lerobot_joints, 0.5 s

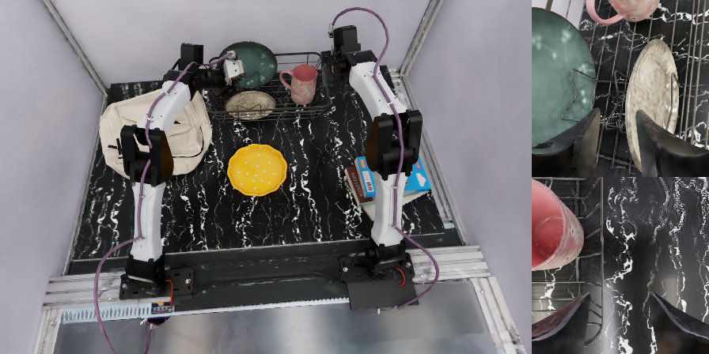R joints 6 126 118 -38 8 2, 567 -263 165, 70 -6 -71, -1 -100 7, 53. L joints -15 139 127 -27 47 56, 576 45 167, 33 -85 -42, -90 -15 -41, 33. Camera -188 -5 932, 48 -1 -88, -7 -100 -2
{"right_j1.pos": 6.1, "right_j2.pos": 125.8, "right_j3.pos": 117.6, "right_j4.pos": -38.0, "right_j5.pos": 7.6, "right_j6.pos": 2.4, "right_grip.pos": 60, "left_j1.pos": -15.3, "left_j2.pos": 138.5, "left_j3.pos": 127.3, "left_j4.pos": -26.8, "left_j5.pos": 47.1, "left_j6.pos": 56.1, "left_grip.pos": 38}

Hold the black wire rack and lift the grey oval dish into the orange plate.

{"right_j1.pos": 6.2, "right_j2.pos": 126.9, "right_j3.pos": 110.0, "right_j4.pos": -30.9, "right_j5.pos": 4.6, "right_j6.pos": 4.6, "right_grip.pos": 60, "left_j1.pos": -15.7, "left_j2.pos": 138.4, "left_j3.pos": 126.2, "left_j4.pos": -26.2, "left_j5.pos": 48.8, "left_j6.pos": 57.5, "left_grip.pos": 38}
